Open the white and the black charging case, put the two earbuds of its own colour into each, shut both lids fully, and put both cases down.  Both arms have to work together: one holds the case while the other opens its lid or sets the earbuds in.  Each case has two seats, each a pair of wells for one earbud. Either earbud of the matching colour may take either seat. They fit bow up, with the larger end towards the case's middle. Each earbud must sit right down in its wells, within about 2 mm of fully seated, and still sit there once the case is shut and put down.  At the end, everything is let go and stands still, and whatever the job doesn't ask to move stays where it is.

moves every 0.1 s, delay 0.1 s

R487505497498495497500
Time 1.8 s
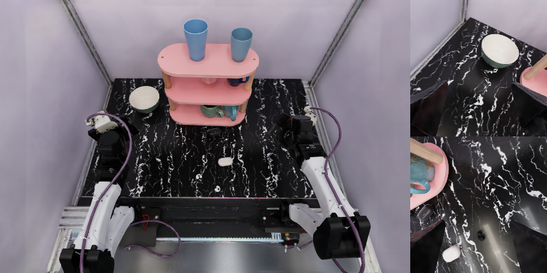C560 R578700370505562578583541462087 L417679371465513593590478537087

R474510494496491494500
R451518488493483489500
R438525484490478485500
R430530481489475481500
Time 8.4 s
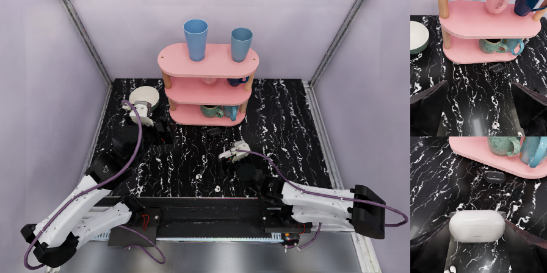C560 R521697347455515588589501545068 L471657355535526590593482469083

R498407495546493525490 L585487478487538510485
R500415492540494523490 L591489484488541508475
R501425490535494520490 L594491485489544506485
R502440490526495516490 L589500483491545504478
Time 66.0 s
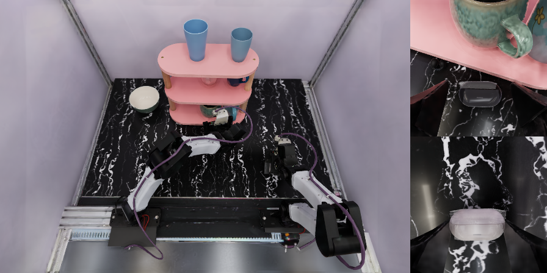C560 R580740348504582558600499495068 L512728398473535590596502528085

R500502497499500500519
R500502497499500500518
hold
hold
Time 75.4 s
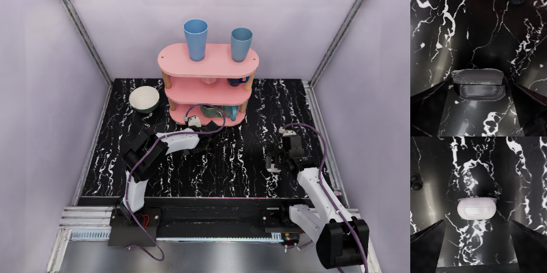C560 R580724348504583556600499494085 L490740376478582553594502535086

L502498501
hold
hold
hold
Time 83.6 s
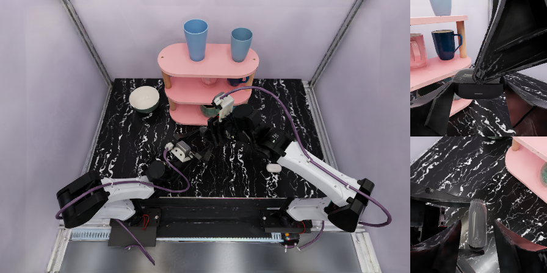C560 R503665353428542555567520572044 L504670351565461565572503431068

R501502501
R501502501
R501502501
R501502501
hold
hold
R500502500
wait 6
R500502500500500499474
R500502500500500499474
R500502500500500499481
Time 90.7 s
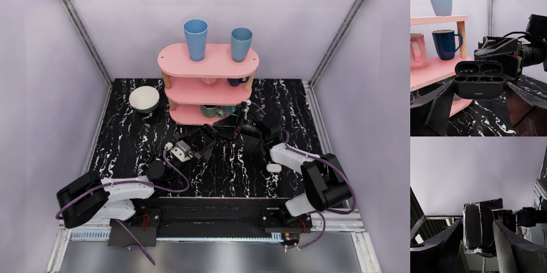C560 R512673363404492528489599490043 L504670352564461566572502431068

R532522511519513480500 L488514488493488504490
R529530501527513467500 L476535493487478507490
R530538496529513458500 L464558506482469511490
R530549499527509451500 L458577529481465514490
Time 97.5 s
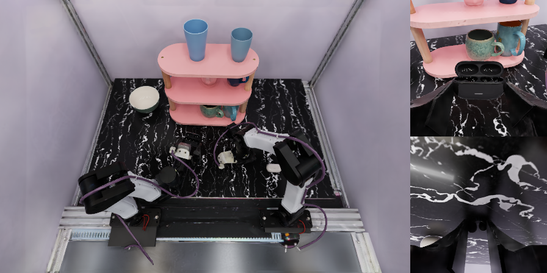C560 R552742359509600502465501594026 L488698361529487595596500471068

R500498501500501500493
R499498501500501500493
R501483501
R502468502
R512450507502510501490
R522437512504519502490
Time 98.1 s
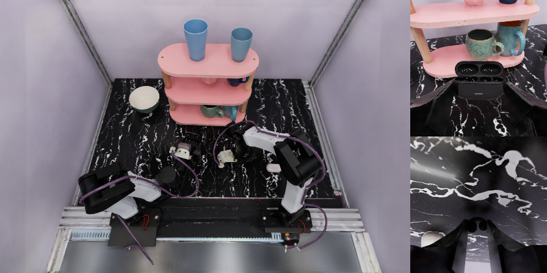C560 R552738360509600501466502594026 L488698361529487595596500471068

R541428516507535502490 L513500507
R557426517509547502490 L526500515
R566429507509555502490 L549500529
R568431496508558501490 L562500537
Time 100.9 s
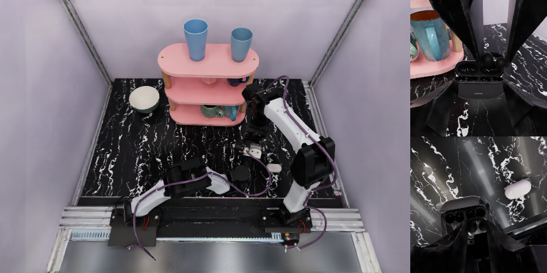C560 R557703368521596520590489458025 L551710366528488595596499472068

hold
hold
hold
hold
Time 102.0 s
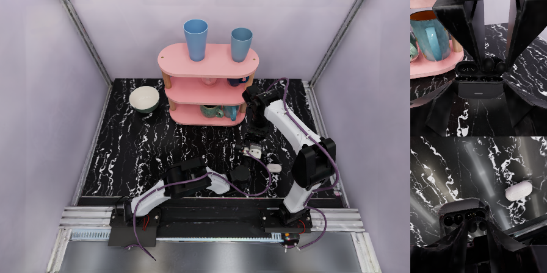C560 R557705368521596520590489458025 L551710366528488595596499472068

R499512502
R499513501
R499510502
R498506502
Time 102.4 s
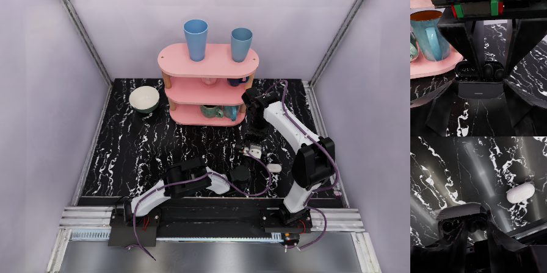C560 R557709368521596520590489458025 L551710366528488595596499472068

R498503503
R498502502
R499502501
R499502501
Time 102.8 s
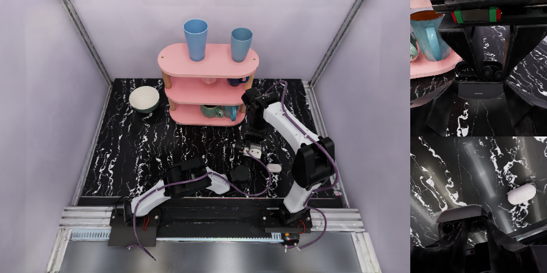C560 R557709368521596520590489458025 L551710366528488595596499472068

R499502501
R499502501
R499502501
R499502501
R499502501
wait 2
R499501501500500499514
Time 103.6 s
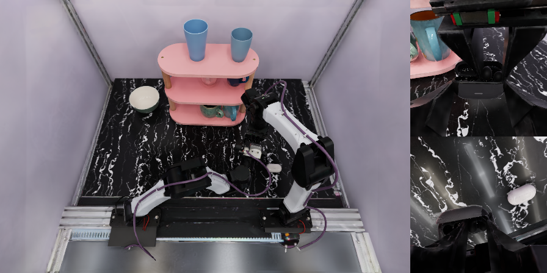C560 R557709368521596520590489458025 L551710366528488595596499472068

R499501501500500499507
R499500500500500500505
hold
L501498500
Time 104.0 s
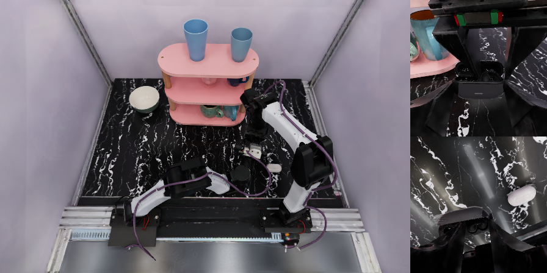C560 R557709369522595521590488457032 L551711366528488595596500472068

L501498500
L501498500
R501491501 L501498500
R501483503 L501498500
R503475504
R506473502
R509475498497499499500 L494498497500504500490
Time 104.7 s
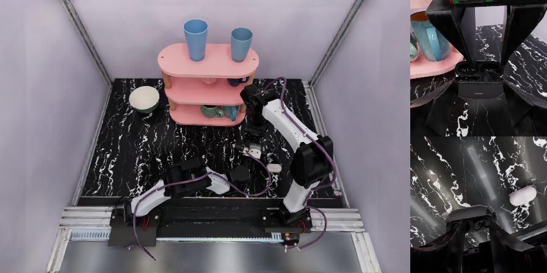C560 R555703371521595524590491457032 L551710366528487595596498472068

R511477496496499499500 L488495493500507501490
R511484496497498498500 L476489485500514501490
R510489496498497498500 L468476479501519498490
R508495496499496497500 L461463474501525495490
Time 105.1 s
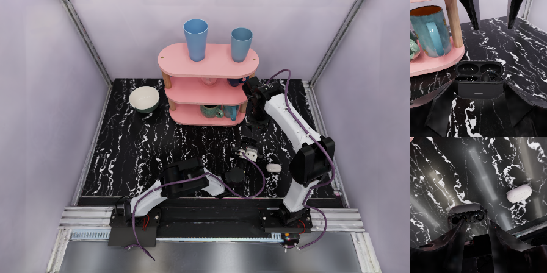C560 R556698372521595523590491457032 L545712362538491592592505462068

R506497498501495497500 L457458473501528493490
R505497499502495497500 L452459472501531493490
R505498500503495497500 L451463469501533494490
R507498501504496497500 L453467467501534496490
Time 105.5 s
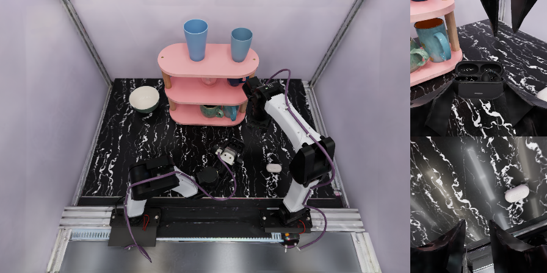C560 R557698372521595523591490459032 L528700354560488579579501439068

R506497501504497498500 L457471464500534497490
R505495501504497498500 L461479464500534500490
R505493501505497498500 L464489463498533503490
R505493500505497498500 L464499463497533507490
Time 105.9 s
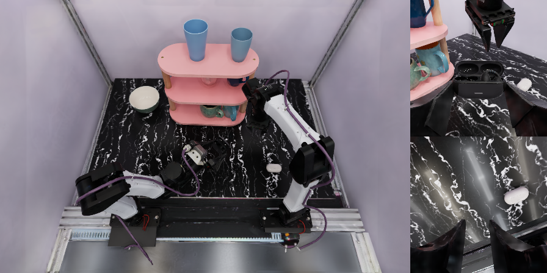C560 R557700372522595524591489460032 L514686348577479561562499422068

R504493500505497498500 L464504462496533509490
R501495502505496499500 L461507459495535510490
R499499504505496499500 L460510457493536511490
R497506504505495498500 L463515456491536512490
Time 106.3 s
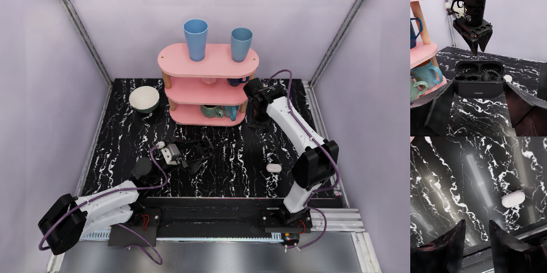C560 R558697372522593530592490463032 L497674339590473535538506408068

R496508504506495498500 L466517456489536512490
R493511505509494498500 L476518462487532511490
R491512506511493498500 L483516468488526509490
R489514508513492498500 L492511475491519506490
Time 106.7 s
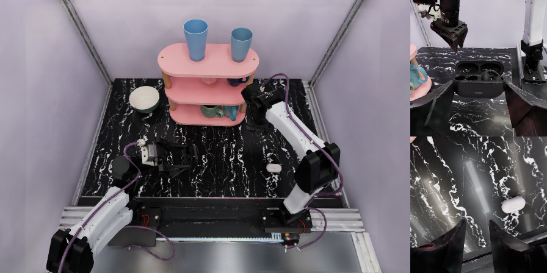C560 R557701371523590536594489468032 L486674331598481511512506401068

R488515510515492498500 L496508484493512503490
R476523514523489497500 L498508493493506502490
R464529517530486497500 L499508500493501501490
R442527531536484498505 L499509504492499501490
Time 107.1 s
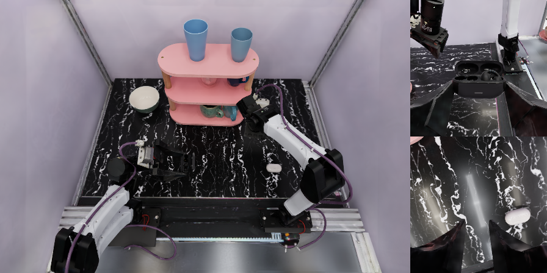C560 R553709370522583551597488479032 L486674325599484498499506400068

R424519548539485500505 L499509506492497501490
R414507566539489503507 L499508507493497501490
R412505572536492504500 L500507506494497500490
R413509563530494504507 L500505505495498500490
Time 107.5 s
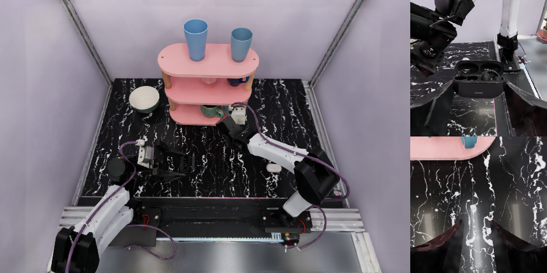C560 R530718380512563577599489494039 L485675325599485500500503400068

R409504558529495507505 L500503504497498500490
R405504545528496509508 L500500504
R406510534527497510505 L500498504
R429519532521499509505 L500497503
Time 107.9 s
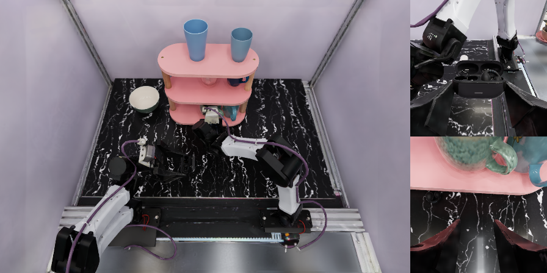C560 R503724392503544590600492500047 L485677326599485501501498400068

R450524536516501508500 L500497502
R475521541511502507500 L500497501
R489516545508503506500 L500497500
R497509535505502505500 L500497500
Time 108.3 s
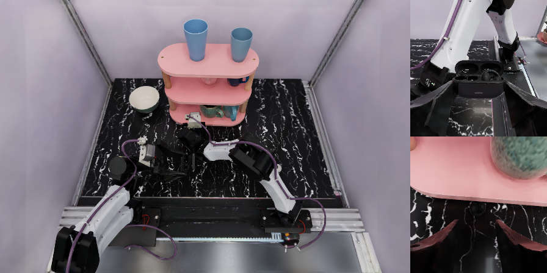C560 R490733399500534594600495501049 L485677327599485502502498400068

R499505525503501504500 L500497500
R498503514502500503500 L500498500
R494504509501499503500 L500497500
R494505508501499503500 L500497499
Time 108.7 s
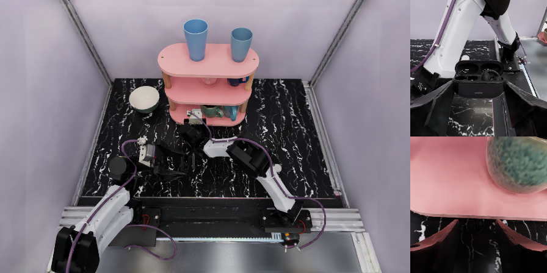C560 R492732404502531595600496499049 L485677327599485502502499400068

R494505507501499503500 L500497499
R496506506 L500498499
R499507504
R500504503
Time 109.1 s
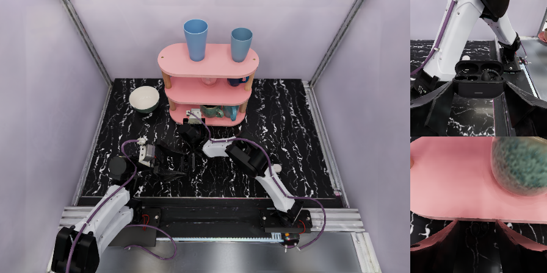C560 R490734405501530595600498500049 L485676327599485502502499400068

R500500502
R499498501
R499498501
R501501497500500501495
R503503493500499501495
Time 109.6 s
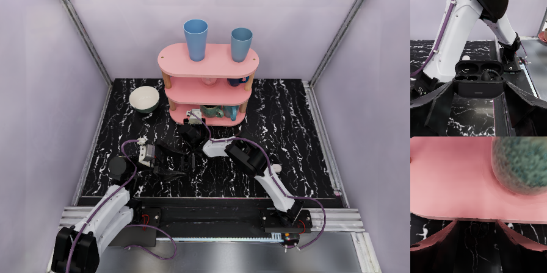C560 R490734405501531595600498500049 L485676327599485502502499400068

R503503493
R504507493
R504509493
R504511494
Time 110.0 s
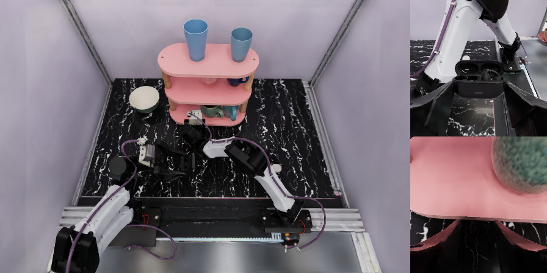C560 R490735405500530595600500500045 L485676327599485502502499400068

R505512493
R505515496
R505517498498500497500
R505517498498500497500
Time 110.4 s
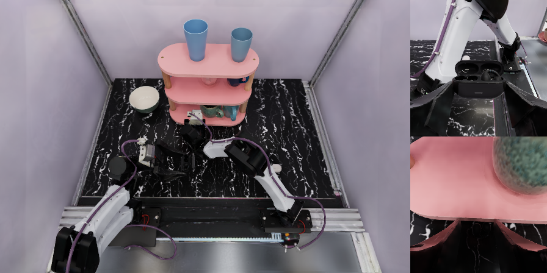C560 R490735405499529596600501501045 L485676327599485502502499400068

R505514498498501497500
R504508498
R504504498
R503503499
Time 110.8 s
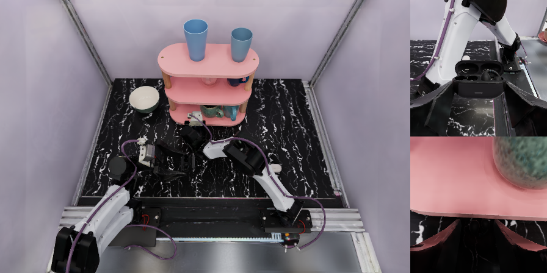C560 R490738405500530595600499501045 L485676327599485502502499400068

R503503499
R503503498
R503503498
R503503499
R503503499
R503503499
R503502499
R503502499
R502502499
R502502499
R502502499
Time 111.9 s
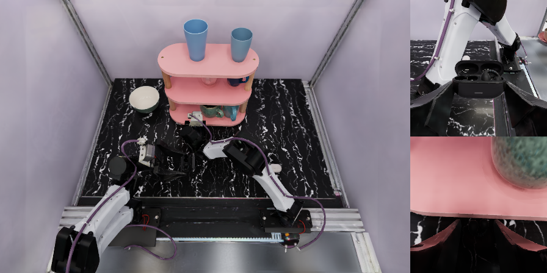C560 R491738405500530595600499500045 L485676327599485502502499400068

R501502499
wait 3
R500501501
hold
hold
R500501501500500500473
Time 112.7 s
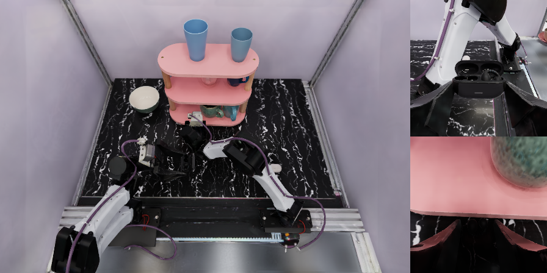C560 R491739405501531595600498500045 L485676327599485502502499400068

R500501501500499500473
R500500501500499500480
R500500501500499500493
R500500501500499500493
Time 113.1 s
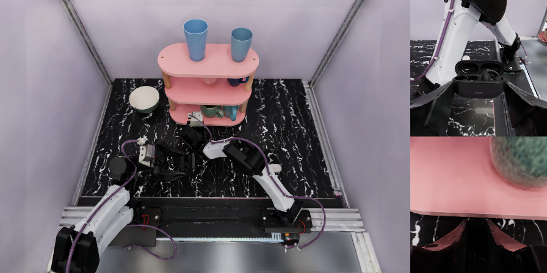C560 R491739405501531595600498500025 L485676327599485502502499400068

R500500500500499500493
R499497493
R498494484
R498482477
R499469471
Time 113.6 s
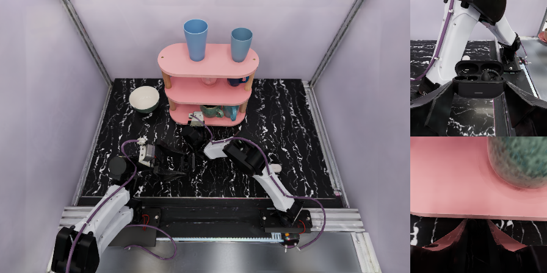C560 R492739405501530595600499499025 L485676327599485502502499400068

R513454471496494496490
R524440475494490494490
R540429476492480491490
R547424477491470488490
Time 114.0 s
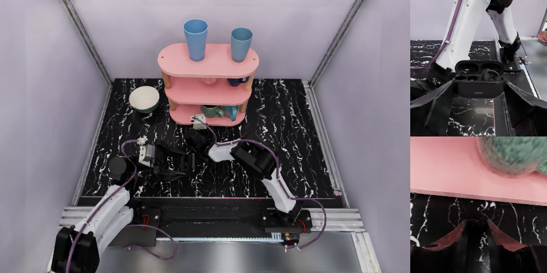C560 R499729396496537593599491507025 L485676327599485502502499400068

R531423470488460482490
R506424461486452478490
R474427454484447476490
R458432448483446475490
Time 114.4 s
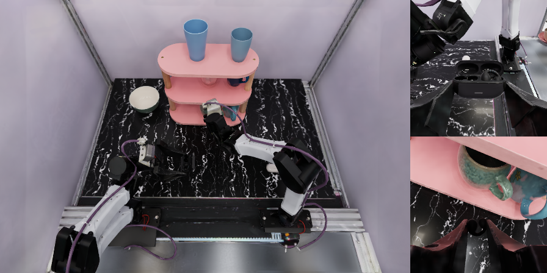C560 R509705391473548583589480540025 L485676327599485502502499400068

R468436437484449478490
R483441423484452480490
R497448410484454482490
R504443404485455484490
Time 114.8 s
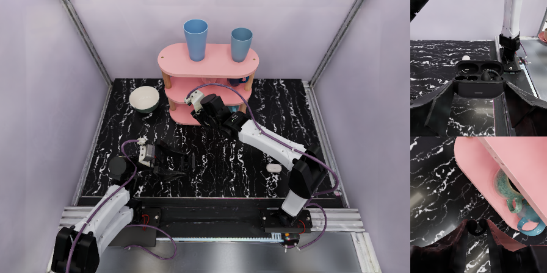C560 R500686378452565560560474576025 L485676327599485502502499400068

R500437404488456488490
R497437404488457490490
R489451411489460492490
R481468418488463492490
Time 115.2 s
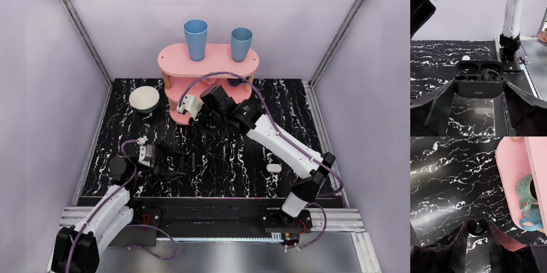C560 R497666358440571537529476592025 L485676327599485502502499400068

R473493424487466490490
R469505426487469489490
R478512440489476492490
R489512454492483495490
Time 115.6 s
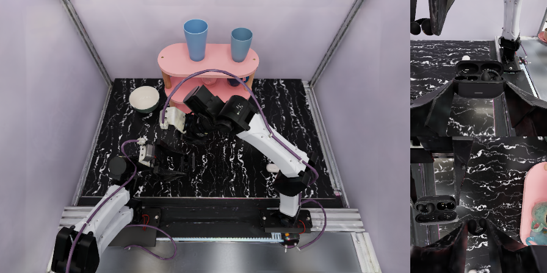C560 R484662338438578509495484599025 L485676327599485502502499400068

R501513471494490498490
R503510482497494501490
R501503487499495504490
R496493489501496509490
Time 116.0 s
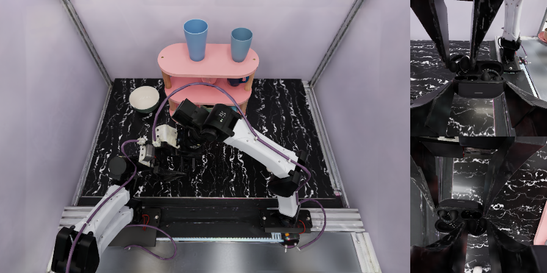C560 R485673332447585500488492599025 L485677327599485502502499400068

R494484491502496510490
R495483491502496509490
R497481491501497508490
R497482491501497508490
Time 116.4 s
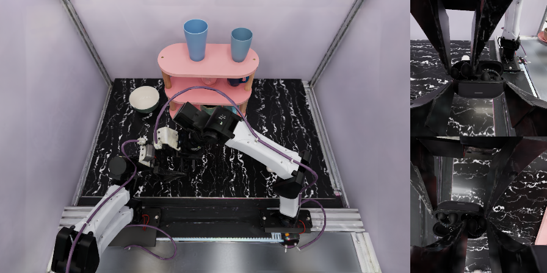C560 R484674333444583501488491599025 L485677327599485502502499400068

R498482491501497507490
R497482490501497507490
R498483492501497506490
R499487493501497505490
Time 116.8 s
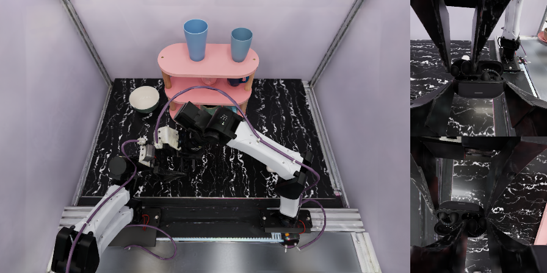C560 R484672332442582501488490599025 L485677327599485502502499400068

R499492494500498503490
R498497496
R498502498
R499504500
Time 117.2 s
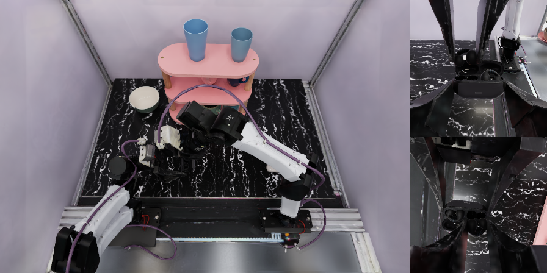C560 R484668330438579500486489598025 L485677327599485502502499400068

R499504501
R499503502
R500503502
R500503502
R500503502
R499503501
R500503502
R500503501
R500503501
R500502501
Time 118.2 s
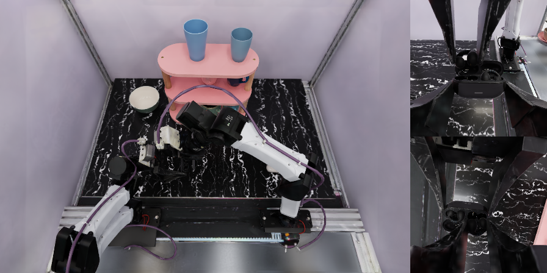C560 R484669330439579500486489598025 L485677327599485502502499400068

hold
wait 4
R501503501500502500490
R501506502500504501490
R501507502500504501490
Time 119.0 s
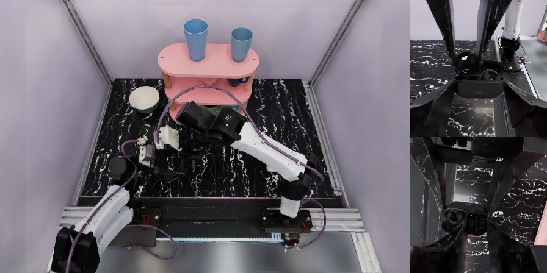C560 R483670330439579500486490598025 L485677327599485502502499400068

R502507503501505501490
R502499503502506503490
R502495503502506505490
R502497502502505504490
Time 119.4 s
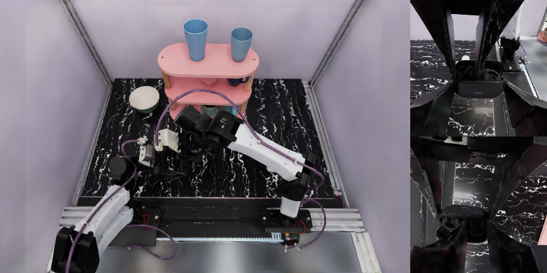C560 R483674331441581500488491599025 L485677327599485502502499400068

R501500501502504503490
R501500501501503502490
R501500500501503502490
R501500500501503501490
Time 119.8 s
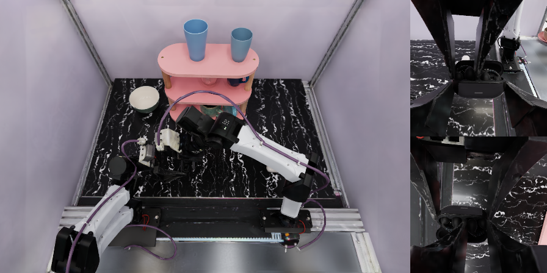C560 R483674331439579502490490599025 L485677327599485502502499400068

hold
hold
hold
hold
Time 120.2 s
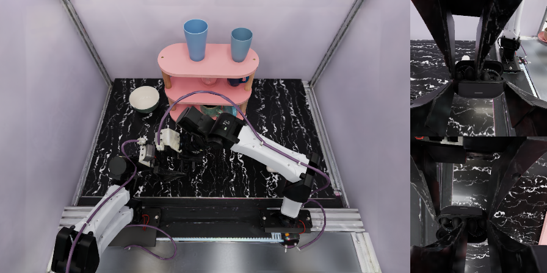C560 R483674331439579503491489599025 L485677327599485502502499400068

hold
hold
hold
hold
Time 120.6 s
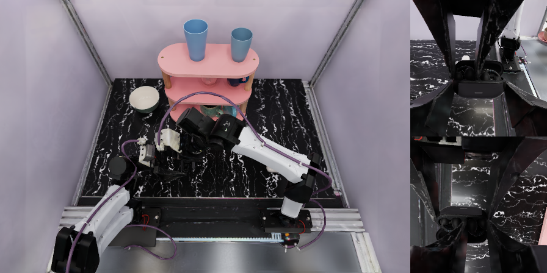C560 R483674332439579505493488599025 L485677327599485502502499400068

hold
R502500499
R502500499
R502500499
R502500499
R502500499500499500514
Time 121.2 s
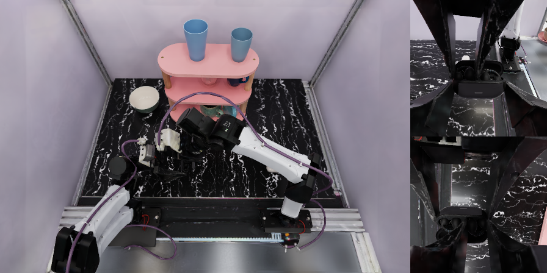C560 R483674332438579505493488599025 L485677327599485502502499400068

R502500499500499500507
R502500499499499500505
R502501496
R502501497
